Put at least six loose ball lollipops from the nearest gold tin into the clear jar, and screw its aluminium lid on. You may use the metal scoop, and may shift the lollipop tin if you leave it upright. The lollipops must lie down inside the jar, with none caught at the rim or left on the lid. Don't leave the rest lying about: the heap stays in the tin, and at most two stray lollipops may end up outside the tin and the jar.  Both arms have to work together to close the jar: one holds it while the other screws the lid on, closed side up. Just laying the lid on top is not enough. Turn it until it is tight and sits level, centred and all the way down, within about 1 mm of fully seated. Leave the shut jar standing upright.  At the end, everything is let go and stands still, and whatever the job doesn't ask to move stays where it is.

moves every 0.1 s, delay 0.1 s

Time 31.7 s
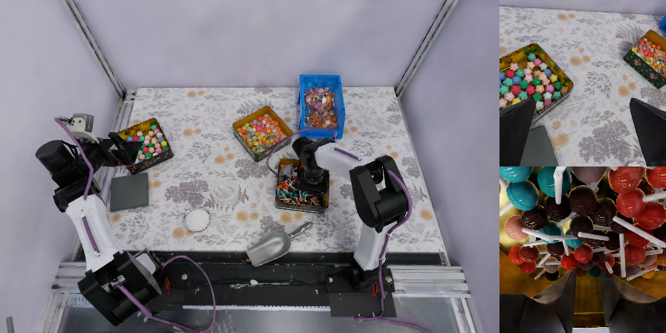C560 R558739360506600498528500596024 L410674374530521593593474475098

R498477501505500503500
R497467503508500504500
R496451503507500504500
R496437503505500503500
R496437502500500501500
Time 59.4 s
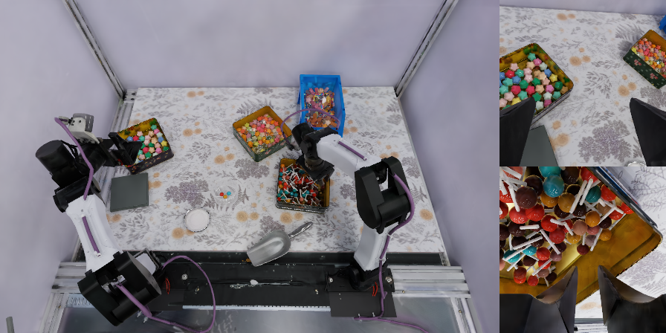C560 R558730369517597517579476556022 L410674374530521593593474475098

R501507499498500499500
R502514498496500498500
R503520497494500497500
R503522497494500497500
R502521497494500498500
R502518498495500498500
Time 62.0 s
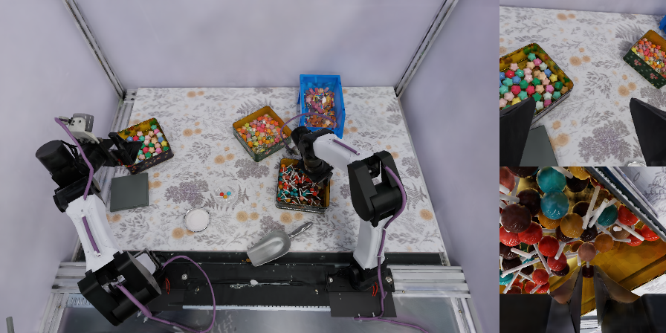C560 R559732368519598509578479560012 L410674374530521593593474475098

R492448500486485514500
R496458494483485513500
R498476487485488508500
R498486485488491505500
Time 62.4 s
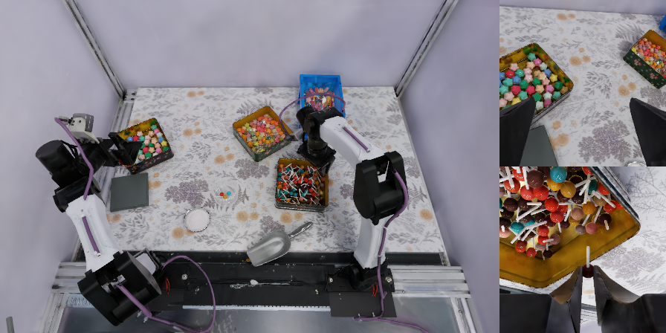C560 R557720372507600501572494570012 L410674374530521593593474475098

R497488488494495503500
R497486493498497503500
R496486497500498503500
R496486498500499503500
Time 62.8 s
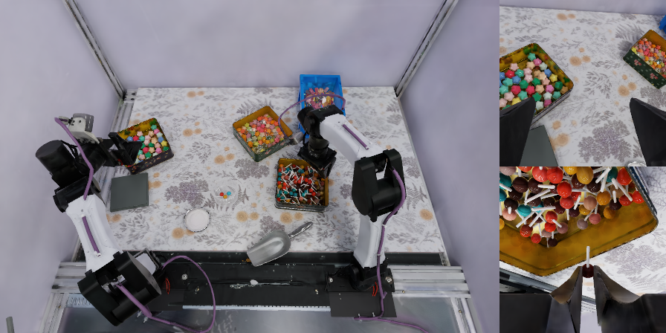C560 R558721369506600494569500572012 L410674374530521593593474475098

R497487499
R497489500
R499493500
R500494500
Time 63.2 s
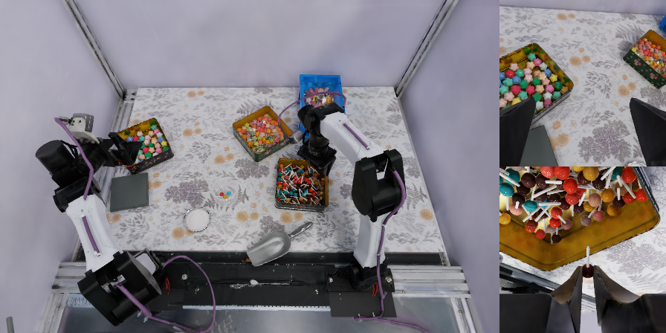C560 R557719368505600493568502573012 L410674374530521593593474475098

R500495501
R500495502
R500496502
R500498501
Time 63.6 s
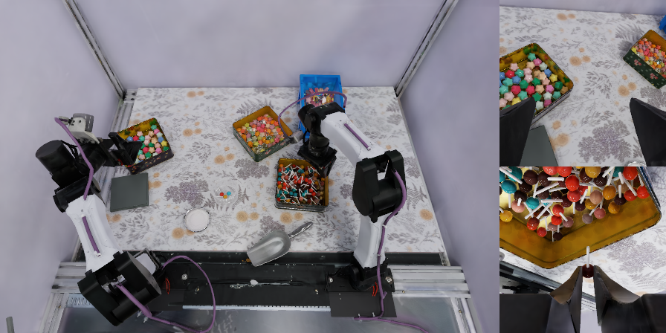C560 R557717368504600494568501573012 L410674374530521593593474475098

hold
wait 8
R488494499
R476486498
R449478496502499502500
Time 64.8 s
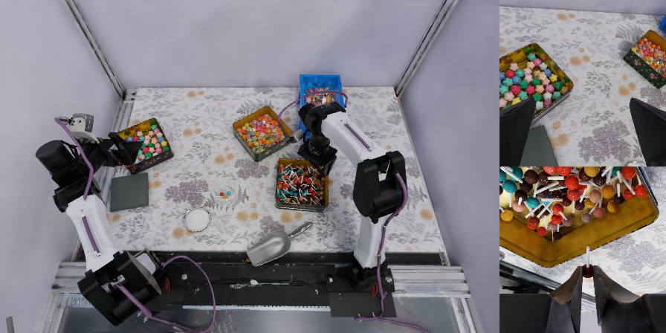C560 R556716369504600495569501573012 L410674374530521593593474475098

R427476492503498504500
R408489486504497509500
R400503483504498512500
R397512484506499515500
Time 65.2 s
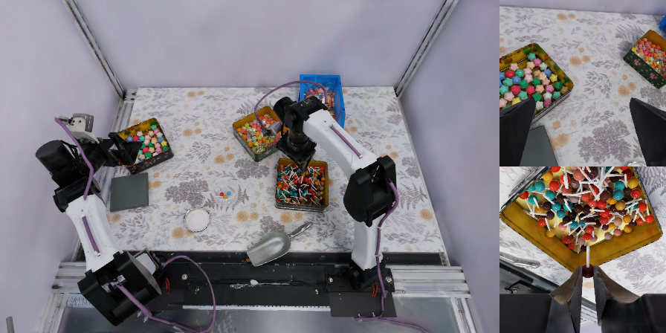C560 R531707367495600505563499578012 L410674374530521593593474475098

R390513492509499518500
R387512498512499520500
R386511501513499521500
R397511502512500520500
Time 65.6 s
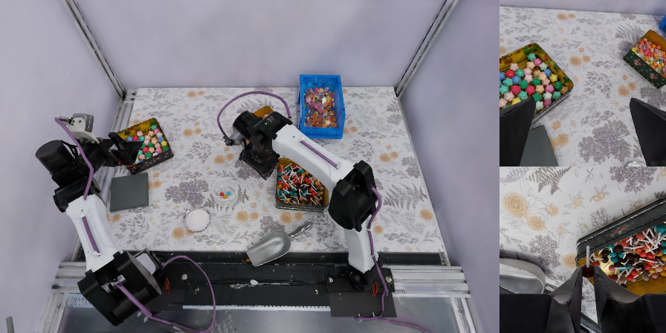C560 R504708362482597513558500581012 L410674374530521593593474475098

R408510504511500518500
R427511506509501514500
R441511508508502511500
R460518509505503506500
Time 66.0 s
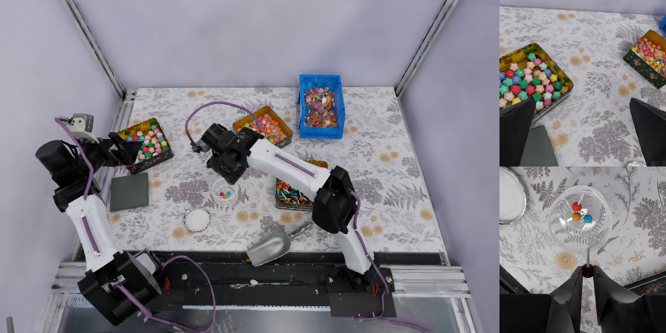C560 R478710359465591521554502584012 L410674374530521593593474475098

R474524509503503502500
R484531509501503499500
R489535508500502497500
R493540507499502495500
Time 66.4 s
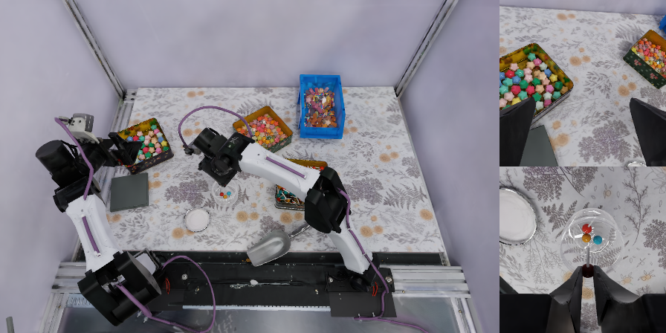C560 R473715360465591521555502583012 L410674374530521593593474475098

R496544505498502494500
R500545504497502493500
R503544503497502493500
R503535503499502495500
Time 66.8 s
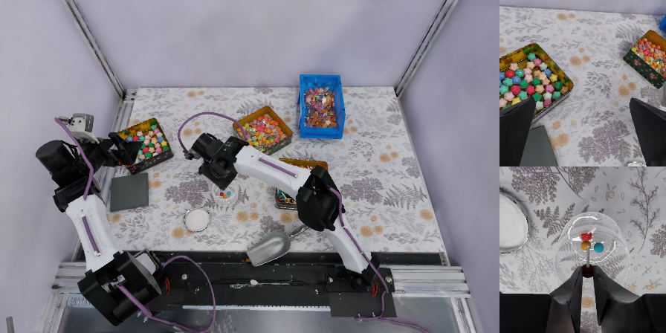C560 R473722360469593518555502583012 L410674374530521593593474475098

R503528503499502496500
R502523504500502497514
R500520505500502498509
R500519504500502498507
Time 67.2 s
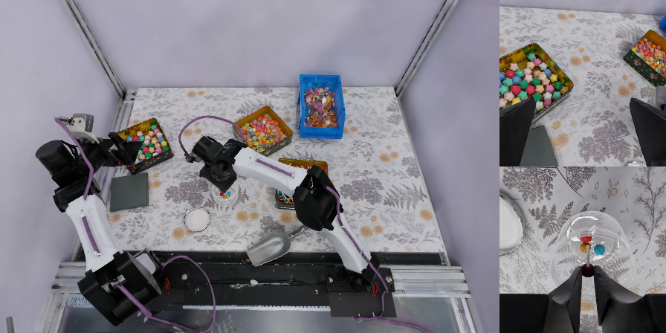C560 R474725360470594517555502583023 L410674374530521593593474475098

R500520504
R501519503500501497500
R502515503500501497500
R502508502
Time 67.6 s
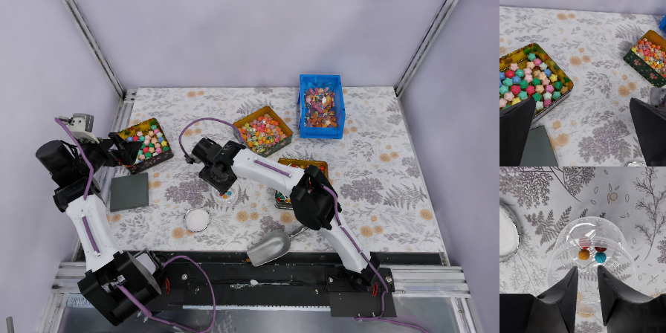C560 R474729360472594517556502583021 L410674374530521593593474475098

hold
R500496501
R500496501
R500496500
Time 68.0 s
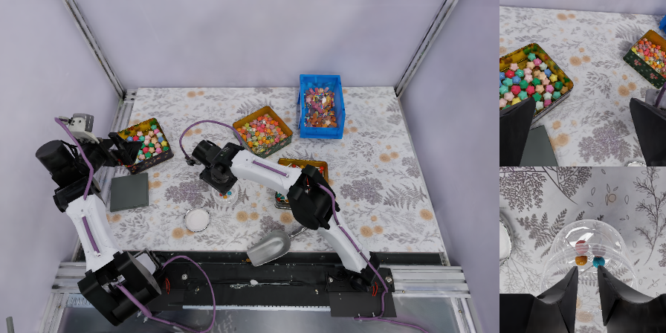C560 R474731361473595517556501583021 L410674374530521593593474475098

R500496500
R500496500
R500496499
R500496499
R500496500
R500497500
R499485500502500503500
R498474501503500505500
R497458501505500508500
R497443501507500511500
R502441501507500511500
R508446501506499509500
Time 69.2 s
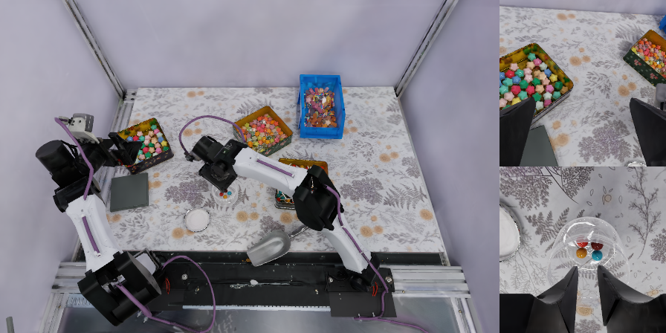C560 R473720361466592522556501583021 L410674374530521593593474475098

R524465501503498503500
R538483502500497497500
R564496502497495490500
R582499502495492487500
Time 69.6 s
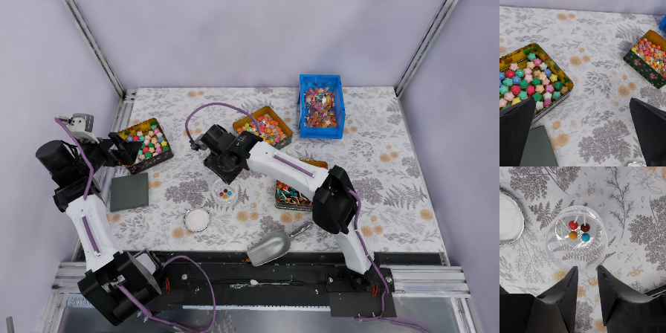C560 R482712363466591525557499582021 L410674374530521593593474475098

R596498501494490485500
R601494500493488484500
R600494498492486484500
R600498496491485483500
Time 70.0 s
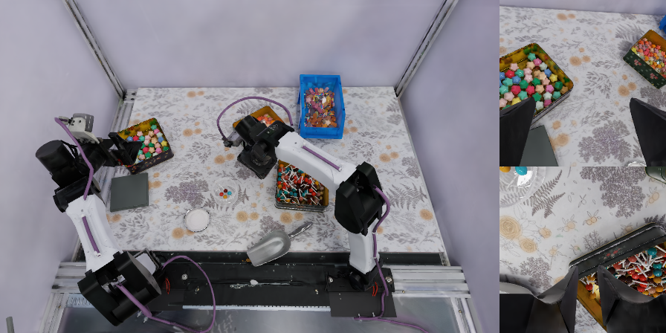C560 R513711367480596520555494583021 L410674374530521593593474475098

R596502494490485483500
R592503493490485484500
R578501493491486486500
R567501493493486488500
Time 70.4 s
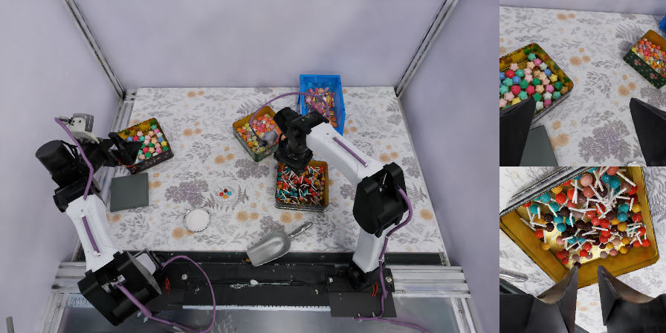C560 R542712369493599511549493587021 L410674374530521593593474475098

R549508493494488490500
R536516492495489492500
R521524492496491494500
R510528495497493497500
